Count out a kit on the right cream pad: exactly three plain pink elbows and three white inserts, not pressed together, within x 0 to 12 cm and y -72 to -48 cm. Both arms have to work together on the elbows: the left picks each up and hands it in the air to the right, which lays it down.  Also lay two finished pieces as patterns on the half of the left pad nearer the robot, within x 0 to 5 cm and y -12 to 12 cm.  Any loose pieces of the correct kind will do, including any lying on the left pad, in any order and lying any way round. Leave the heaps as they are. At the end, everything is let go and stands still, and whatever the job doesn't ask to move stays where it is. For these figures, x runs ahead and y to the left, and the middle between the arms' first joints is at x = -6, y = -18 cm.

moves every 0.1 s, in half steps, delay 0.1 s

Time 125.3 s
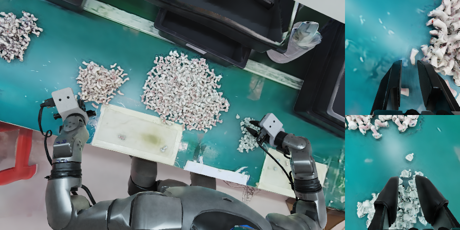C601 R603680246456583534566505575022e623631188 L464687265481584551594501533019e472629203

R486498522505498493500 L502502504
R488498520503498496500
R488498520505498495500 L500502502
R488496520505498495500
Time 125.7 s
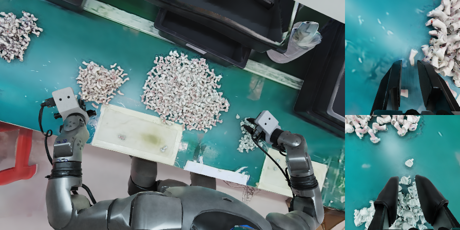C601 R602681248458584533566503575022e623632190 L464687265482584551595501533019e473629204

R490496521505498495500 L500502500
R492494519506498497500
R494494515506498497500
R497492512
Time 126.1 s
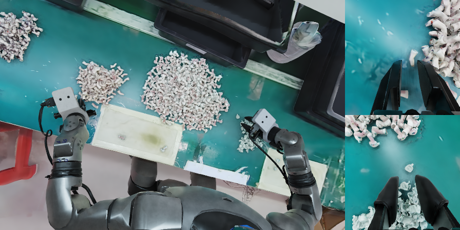C601 R600681250459585533566502575022e622633192 L464687265482584552595501532019e473629204

R497492512
R495490513
R495490513
R497492510
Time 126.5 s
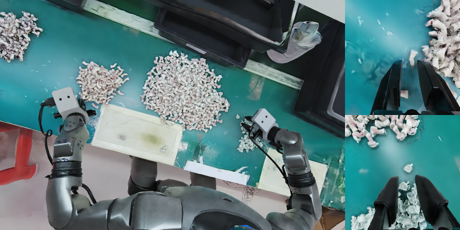C601 R600681250459585534566501575022e622633192 L464687265482584552595501532019e473629204

R499496506
R500498504
hold
hold
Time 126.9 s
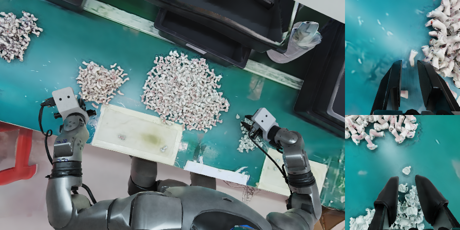C601 R600681251460585535565500576022e622633192 L464687265482584552595501532019e473629204

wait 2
L500502500500500500486
L500502500500500500486
L498500498500500500494
L498500496
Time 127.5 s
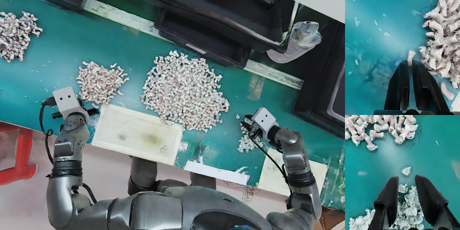C601 R600681251460584535565500576022e622633192 L464687266483583553595499532005e473629204

hold
hold
R495512505 L498490498
R491520509 L498482500
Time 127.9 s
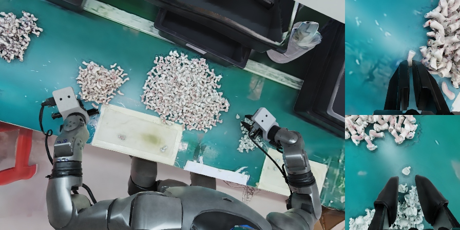C601 R600681251460584535565500576022e622634192 L464687265483583552595500532005e473629204

R489528511 L502476502
R493526507 L505472511
R496522502 L506472515
R500516498 L506474513
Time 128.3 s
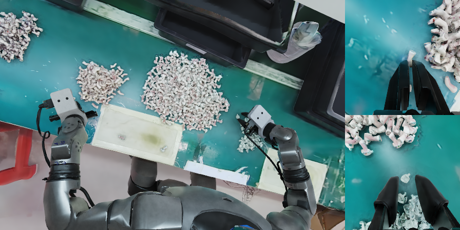C601 R598684253459584536566500576022e620636194 L463685264481584550595502532005e472627203

R500514496 L506476513
R500512496 L505476511
R498514496 L506476513
R497514494 L506476513
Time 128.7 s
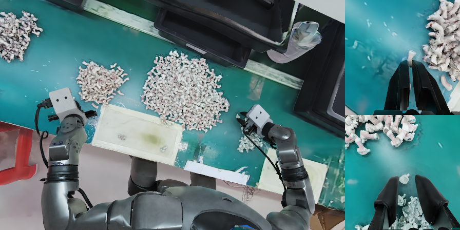C601 R599686254460584536565499576022e620636194 L463683264481584550595502532005e471626202

R497512494 L506480513
R499508494 L505486511
R499508494 L503488512
R497506494 L503490512
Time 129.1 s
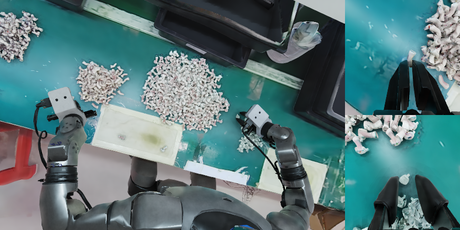C601 R598687254460584536565499576022e619637195 L463681264481584551595501532005e471625202

R497506494 L503490512
R497506494 L503492510
R497504494 L503492510
R498502496 L503494508
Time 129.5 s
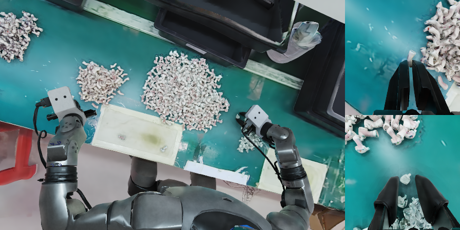C601 R598687253460584535565499576022e619637194 L463680264481584551595501532005e471625202

L503496506
L502498504
hold
hold
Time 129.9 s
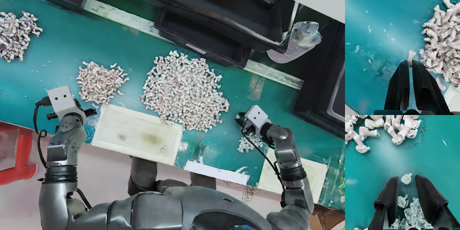C601 R598687253460584535565499576022e619637194 L463680265482584552595501532005e471625202

hold
R500502500500500500485
R502502500500500500485
R502502500500500500492
hold
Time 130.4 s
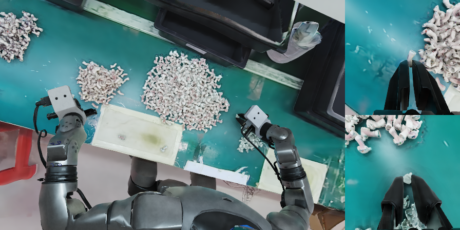C601 R598687253459584535565500576011e619637194 L463680265482583552595501532005e471625202

hold
hold
R502470500
R502440500
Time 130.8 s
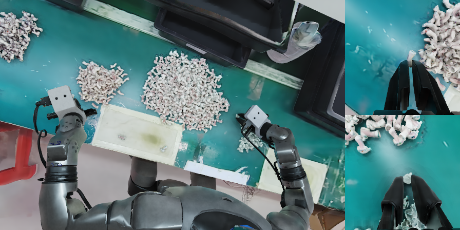C601 R598687253460584535565499576011e620637194 L463680265482583552595501532005e471625203

R498444502
R491464507
R493486507
R495488507
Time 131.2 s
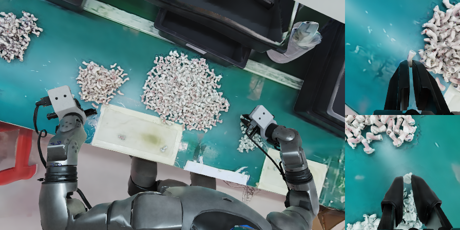C601 R599682252461585535566499575011e621635194 L464680265482583552595501532005e471625203

R497488506
R495488507
R497492506
R498494504
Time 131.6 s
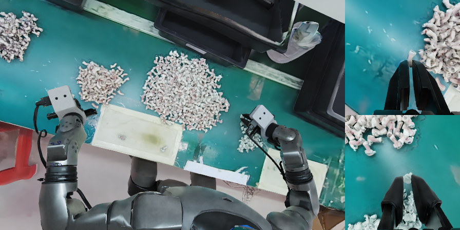C601 R599681253460585535565499576011e621634194 L464680265482583552595501532005e471625203

hold
hold
hold
hold
R500494470495502511490
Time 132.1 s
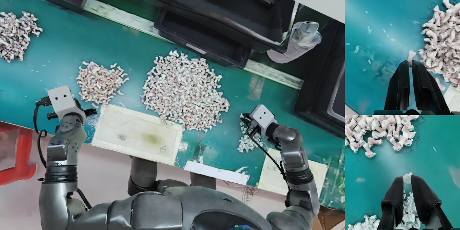C601 R598680253460585536565499576011e621634194 L464680265482583552595501532005e471625203

R501486441490502519490
R499478424487502528504
R499474428491502527500
R505474427491504525490
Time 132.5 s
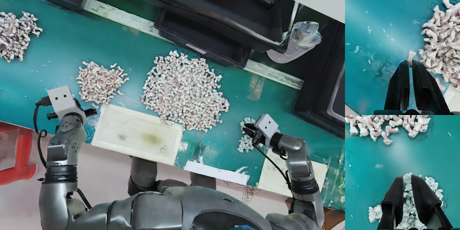C601 R599679243452582530566511574011e623632186 L464680265482583552595501532005e471625203

R509476426493504523490
R506480453496502517504
R515484454499504512500
R526488445497504510490
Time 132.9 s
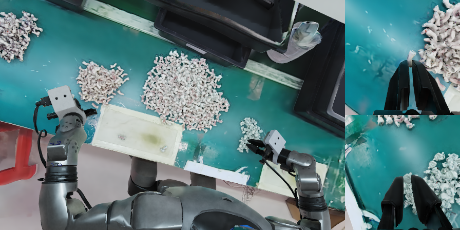C601 R601676231443578527566523572011e623627175 L464680265482583552595501532005e471625203

R534492427495506511490
R527490454499504506504
R533492456502506502500
R542496449502508498490
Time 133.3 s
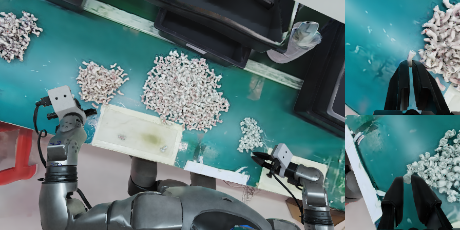C601 R605674220440575527566528569011e622622167 L464680265482583552595501532005e471625203

R555502435499510494490
R543500457501508494504
R549504458503508490500
R557508453504510485490
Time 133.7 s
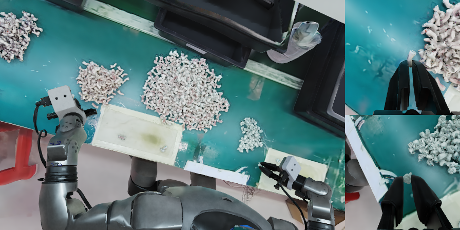C601 R612674212443576530570526567011e619619160 L464680265482583552595501532005e471625203

R569512439504514481490
R551508456502510486504
R556514461504510481500
R558520463504512479490
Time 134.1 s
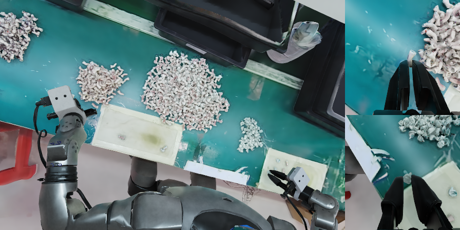C601 R621675205452580536575517564011e615619156 L464680265482583552595501532005e471625203

R561526458503514477490
R548522464502512484504
R535526470500510486500
R525530475501508488490
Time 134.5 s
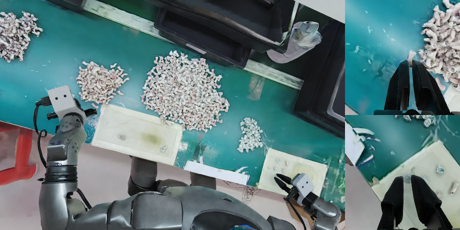C601 R630678201463583542580506560011e614621155 L464680265482583552595501532005e471625203

R517532478499508490490
R511530476497506494504
R507526477498506496500
R503524477496504498490
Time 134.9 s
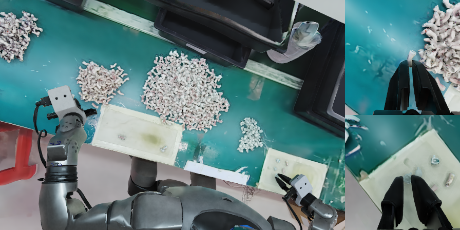C601 R633682200469584545582499558011e613623155 L464680265482583552595501532005e471625203

R502522480
R500522482494502501504
R500522480494504501500
R498522480494504503490
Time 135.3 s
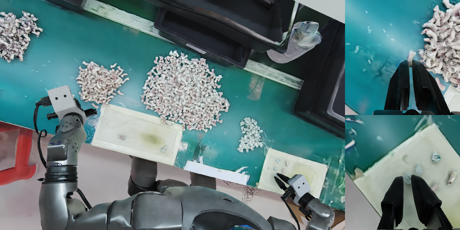C601 R634684200470584546582497558011e613625156 L464680265482583552595501532005e471625203

R498518480494504503490
R498512482494502503504
R498510480494502501500
R498508482494502501490
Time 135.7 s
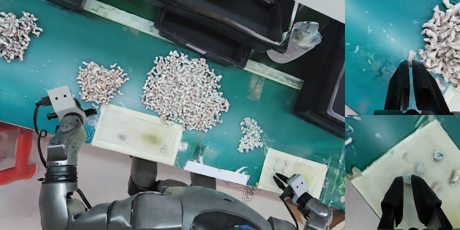C601 R634685200470584546582498557011e613626156 L464680265482583552595501532005e471625203

R496508482494502503490
R496508482494502503504
R496506484
R499504490498502500490
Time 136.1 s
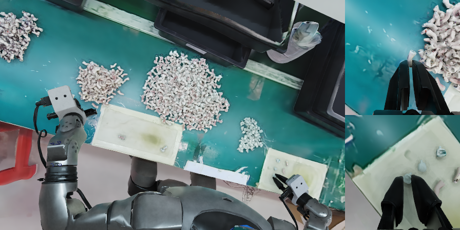C601 R634686199470584545582499557011e613626156 L464680265482583552595501532005e471625203

R499502494
R500500498500500500504
hold
R500500500500500500490
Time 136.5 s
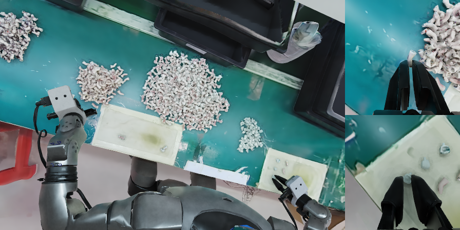C601 R634686198470585544582499557011e612625156 L464680265482583552595501532005e471625203

hold
R500500500500500500514
R500500500500500500511
R500500500500500500508
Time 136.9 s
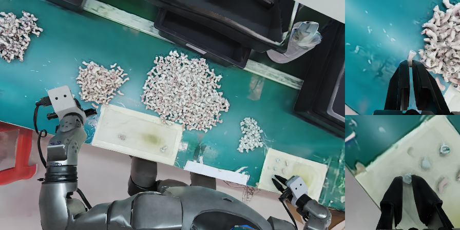C601 R634686198470585544582499557017e612625156 L464680265482583552595501532005e471625202

hold
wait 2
R496484500 L518498486495514493500
R492468503 L535496472494526483500
R472452517504490500500 L546494466493534477500
